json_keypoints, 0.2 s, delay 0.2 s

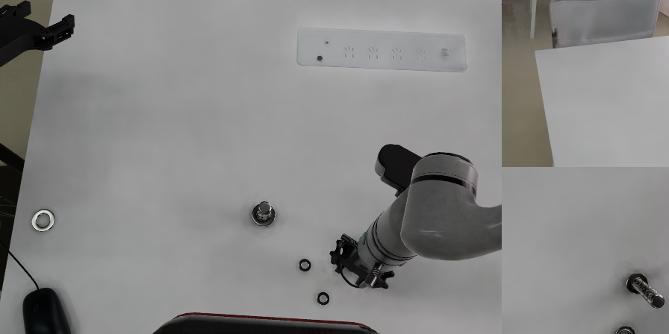R 195 -139 30, -11 6 -99, -50 -87 0, 28. L 524 317 163, 78 -23 -58, -29 -96 0, 62. Camera 125 8 801, 28 1 -96, 4 -100 0
{"right": {"points": [208.8, -146.4, 148.6, 207.4, -118.4, 29.4, 183.2, -160.2, 29.7]}, "left": {"points": [430.6, 345.0, 232.7, 512.7, 277.7, 163.4, 536.2, 356.3, 163.5]}}

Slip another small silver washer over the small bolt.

{"right": {"points": [218.7, -152.9, 133.4, 218.1, -124.6, 14.3, 193.1, -166.8, 14.5]}}
